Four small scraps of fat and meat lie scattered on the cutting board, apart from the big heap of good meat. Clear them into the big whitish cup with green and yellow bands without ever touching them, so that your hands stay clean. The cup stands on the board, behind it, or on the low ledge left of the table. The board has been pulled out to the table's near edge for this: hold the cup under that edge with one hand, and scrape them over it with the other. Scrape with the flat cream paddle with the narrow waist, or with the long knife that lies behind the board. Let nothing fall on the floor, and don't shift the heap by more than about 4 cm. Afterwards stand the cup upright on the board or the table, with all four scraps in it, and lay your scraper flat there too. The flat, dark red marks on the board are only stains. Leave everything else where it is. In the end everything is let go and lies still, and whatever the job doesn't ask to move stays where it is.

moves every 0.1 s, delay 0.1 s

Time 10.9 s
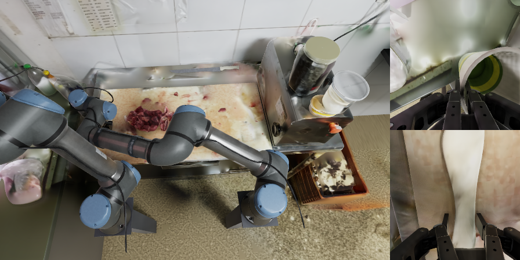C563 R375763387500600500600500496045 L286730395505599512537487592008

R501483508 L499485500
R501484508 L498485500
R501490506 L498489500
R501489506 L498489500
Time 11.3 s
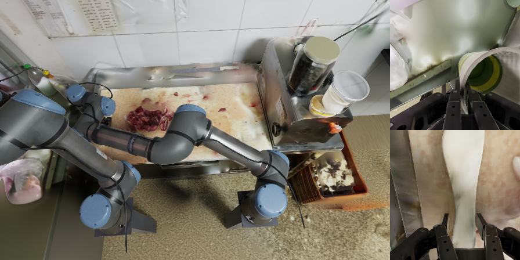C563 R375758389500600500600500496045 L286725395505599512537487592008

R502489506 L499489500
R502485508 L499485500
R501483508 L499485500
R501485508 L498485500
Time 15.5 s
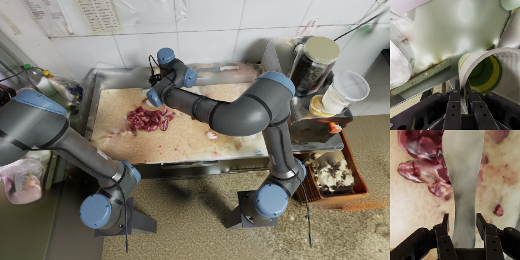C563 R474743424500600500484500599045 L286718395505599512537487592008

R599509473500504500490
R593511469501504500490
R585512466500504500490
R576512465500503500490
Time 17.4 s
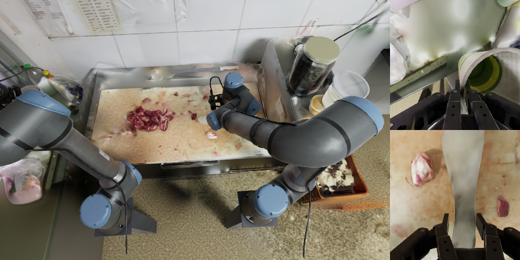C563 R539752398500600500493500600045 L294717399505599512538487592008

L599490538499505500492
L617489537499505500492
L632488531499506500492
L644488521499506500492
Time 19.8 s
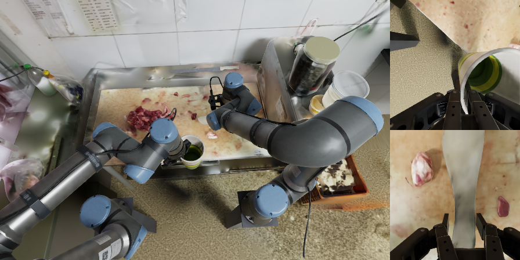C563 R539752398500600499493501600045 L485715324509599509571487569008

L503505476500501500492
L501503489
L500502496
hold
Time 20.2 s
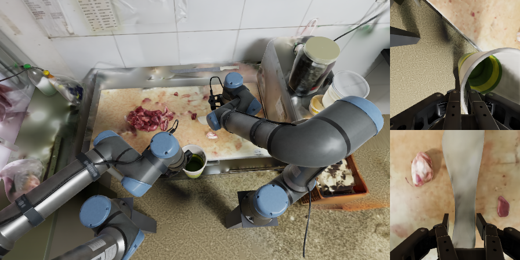C563 R539752398500600500493501600045 L486716318510599509572487568008

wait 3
R500503500500501500490 L503506500
R500507500 L505511500
R500509500 L507516500
R500510499 L507516500
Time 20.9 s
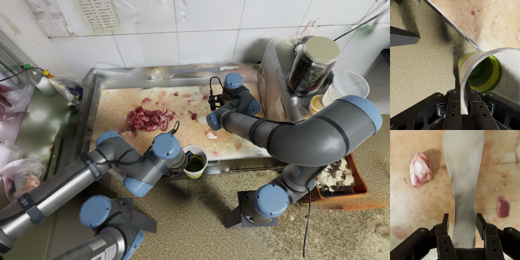C563 R539753398500600500494500600045 L487718318510599509572487568008

R500509499 L507516500
R500510499 L507515500
R500508499 L506513500
R500508499 L506513500
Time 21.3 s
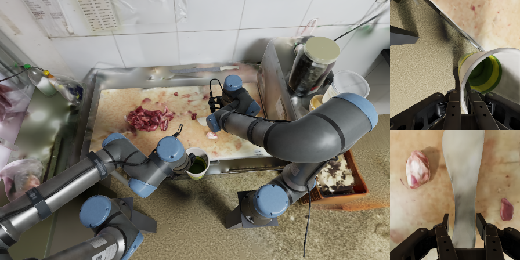C563 R539756398500600500494500600045 L489724318510599509572487568008

R500508499 L506514500
R500510499 L507515499
R500510499 L507515499
R500510499 L507515500
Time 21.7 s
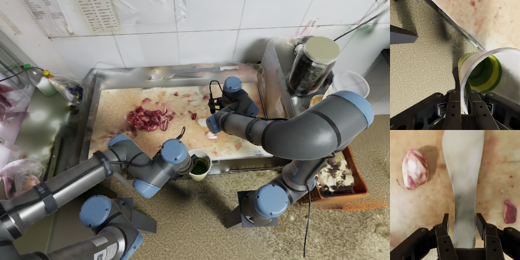C563 R539759398500600500494500600045 L492728318510599509572487568008

R500509499 L507516500
R500508499500501500490 L506513500
R500507497 L506512499
R500506495 L506512500
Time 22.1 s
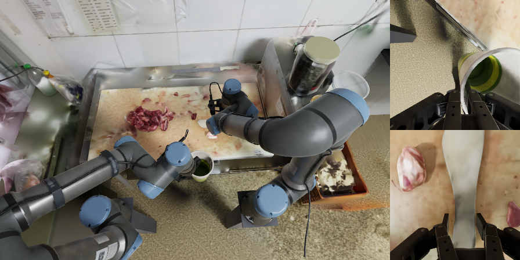C563 R539762398500600500495500600045 L494733318510599509572487568008

R500504493 L507515500
R500502491 L507515500
R500501490 L507515500
R500500490 L507515500
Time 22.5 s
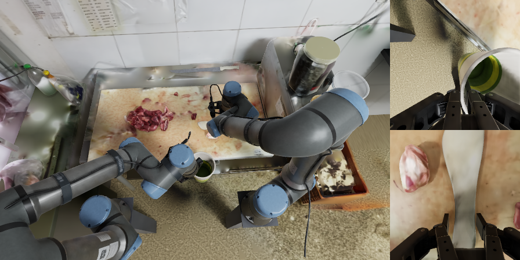C563 R540764396500600500495501600045 L496738318510599509572487568008

R500499491 L507516500
R500499491 L507516499
R500499491 L507516499
R500500492 L505512499
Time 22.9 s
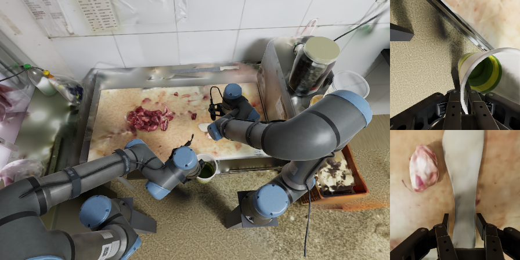C563 R540764392500600500495501600045 L499745318510599509572487568008

R500499492 L506512500
R500500492 L506513500
R500499491 L507516500
R500500490 L507516500
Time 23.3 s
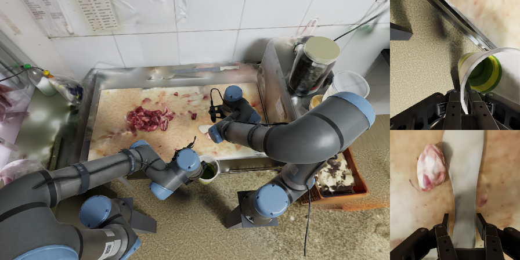C563 R540764390500600500495500600045 L501748319510599509572487568008

R500499490 L507515500
R500500490 L507516500
R500499491 L507515499
R500500492 L506513499
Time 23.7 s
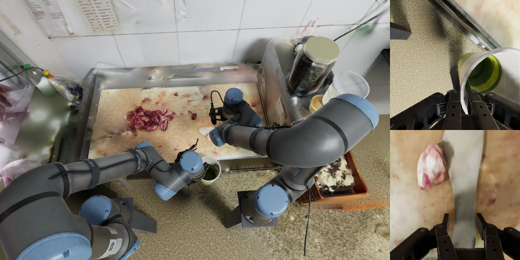C563 R540764387500600500495500600045 L504754319510599509572487568008

R500499492 L506513499
R500500492 L506513500
R500499491 L507516500
R500500491 L507515500
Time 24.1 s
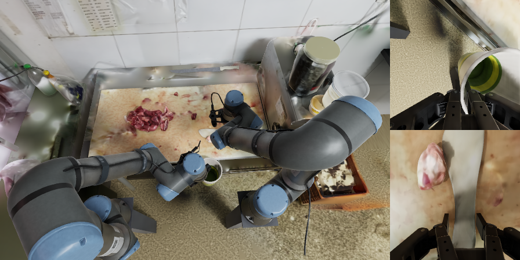C563 R541764384500600500495500600045 L506759319509599509572487568008

R500500490 L507515500
R500500490 L507514500
R500499490 L508515501
R500499492 L507513501
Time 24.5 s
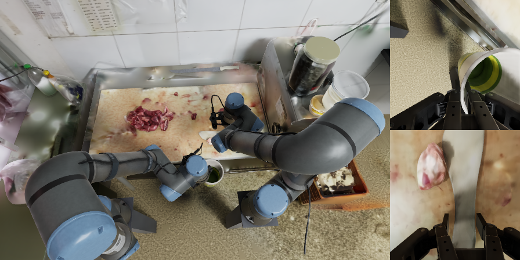C563 R541764381500600500495500600045 L508764319509599509572487568008

R500500492 L507513500
R500500492 L506512500
R500500491 L507514500
R500499492 L506512501
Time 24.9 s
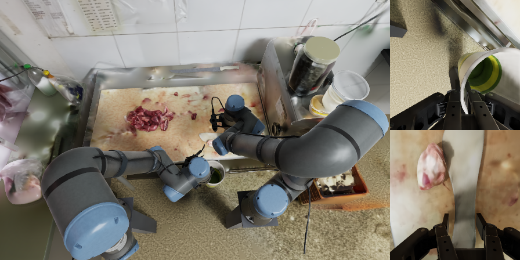C563 R541764378500600500495500600045 L511769319509599509572487568008

R500500492 L506512500
R500500493 L506510500
R500500493 L505510500
R500499495 L505508500
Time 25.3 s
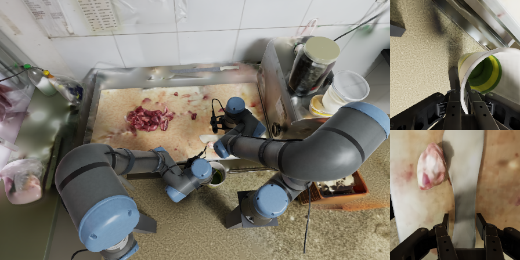C563 R541764375500600500495500600045 L513773319509599509572487568008

R500500495 L504507500
R500500495 L504506500
R500500495 L503506501
R500499496 L503506501
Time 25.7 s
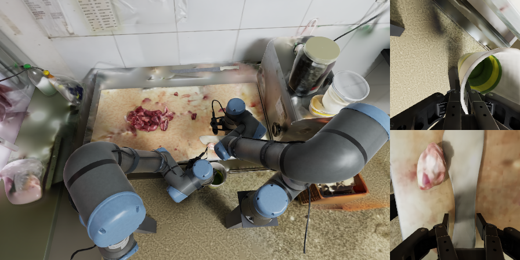C563 R541764374500600500495500600045 L514776319509599509572487568008

R501500497 L502504500
R500500497 L502503501
R500500497 L502502502
R500500496 L502503504
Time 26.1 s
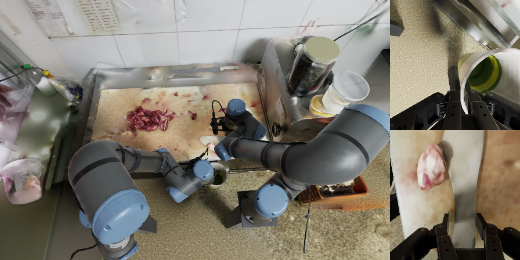C563 R541764373500600500495500600045 L515777319509599509572487568008

R500500497 L501502503
R500500497 L501501504
R500500498 L500500503
R500500497 L500500504
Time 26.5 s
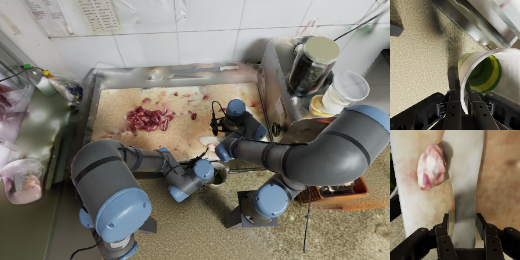C563 R541764372500600500495500600045 L515777320509599509572487568008

R500500497 L500501503
R500500497 L500501503
R500500498 L500501503
R500501498 L500500504
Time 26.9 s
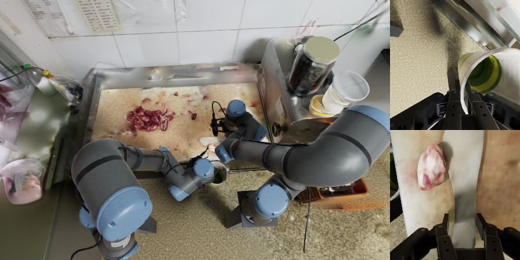C563 R541763372500600500495500600045 L515778321509599509572487568008

R500500497 L500500504
R500500498 L501500504
R500500498 L500500503
R500500498 L501500503
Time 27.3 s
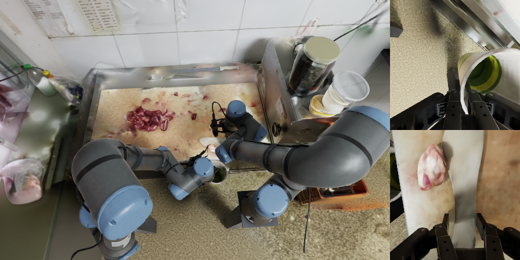C563 R541763371500600500495500600045 L515778322509599509572487568008

R500500498 L500500503
hold
hold
hold
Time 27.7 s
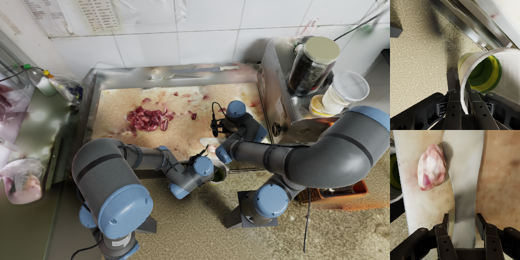C563 R541763371500600500495500600045 L515778323509599509572487568008

hold
R501500493
R501500488
R501500483
R501500484
R501500483
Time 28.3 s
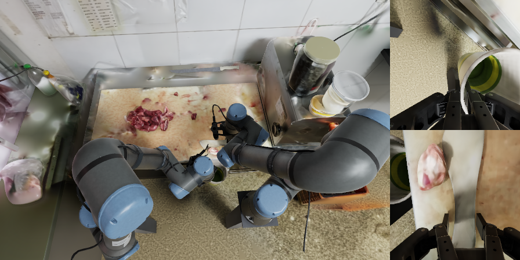C563 R542764367500600500495500600045 L515778323509599509572487568008

R501500484
R501500488
R501500488
R501500487
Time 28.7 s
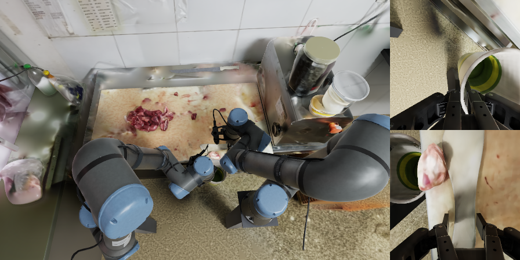C563 R542764361500600500495500600045 L515778323509599509572487568008

R501500485
R501500486
R501500487
R501500489
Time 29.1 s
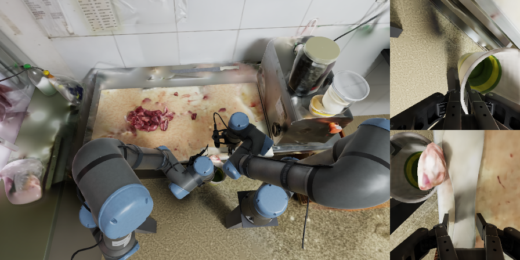C563 R543764356500600500495500600045 L515778323509599509572487568008

R501500490
R500500491
R500500492
R500494496
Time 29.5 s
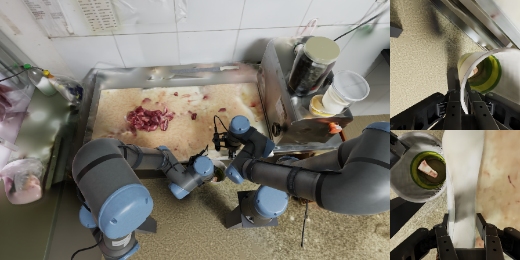C563 R543764352500600500495500600045 L515778323509599509572487568008

R500488499
R500483501
R500483501
R500488500
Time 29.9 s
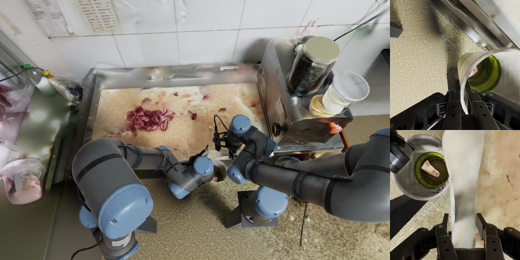C563 R543760352500600500495500600045 L515778323509599509572487568008

R499494500
hold
hold
hold
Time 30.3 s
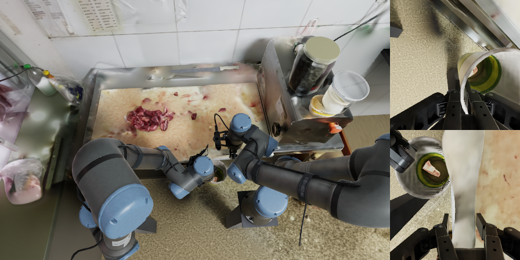C563 R543757352500600500495500600045 L515778323509599509572487568008

hold
R498497506
R495492521500501500490
R492485544500503500490
R492482568500504500490
R497483588500505500490
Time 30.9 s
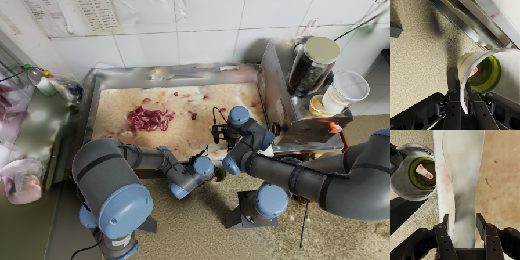C563 R541754362500600500497500600045 L515778323509599509572487568008

R507489604500505500490
R521498613500506500490
R536508614500506500490
R548516606500506500490
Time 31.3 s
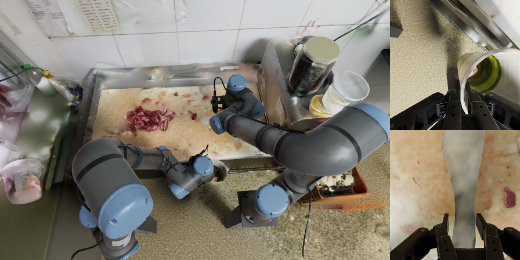C563 R543750399500600500504500600045 L515778323509599509572487568008

R553521590499505499490
R549521569499504499490
R535515542
R518508518
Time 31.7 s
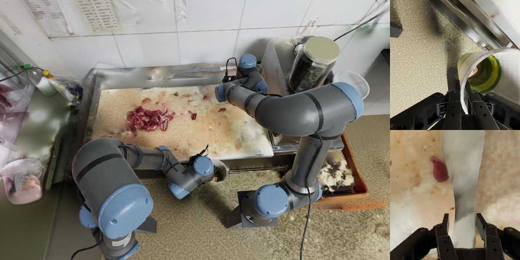C563 R560757430500600500510500600045 L515778323509599509572487568008

R505502504
hold
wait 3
R502507499
R502512499
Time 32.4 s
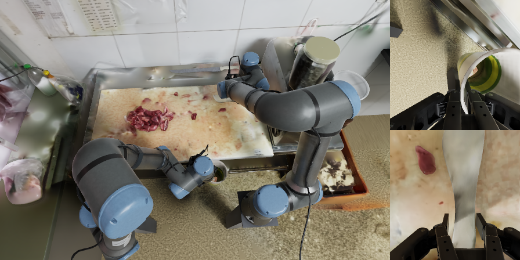C563 R562758433500600499510500599045 L515778323509599509572487568008

R502517499
R501516500500501500490
R501510500500501500514
R501504500
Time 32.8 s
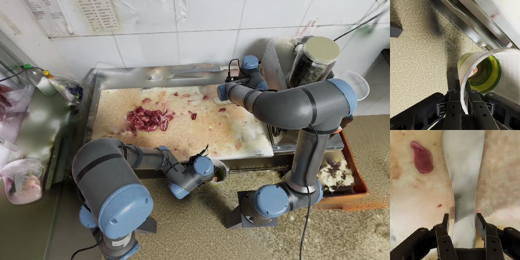C563 R563763433501600499510501599045 L515778323509599509572487568008

hold
R501500499500500500496
R501500500500500500488
R500500500500500500489
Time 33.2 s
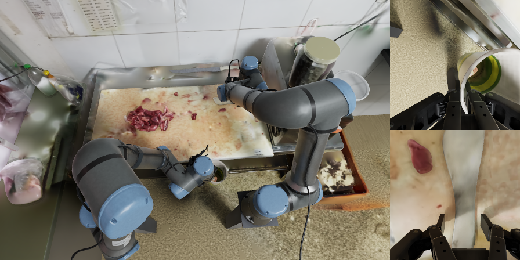C563 R563764433501600499511501599046 L515778323509599509572487568008

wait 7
R500501500
R500502500
R499502494
R497502488
R496501483
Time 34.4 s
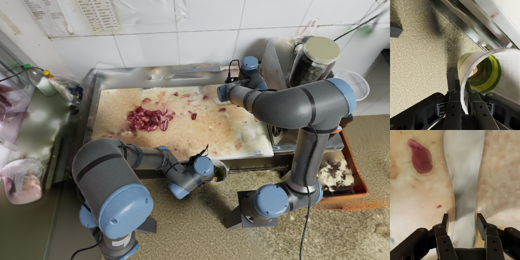C563 R563764432501600499511501599046 L515778323509599509572487568008

R496500484501499500500
R496500483
R496500483
R496499483
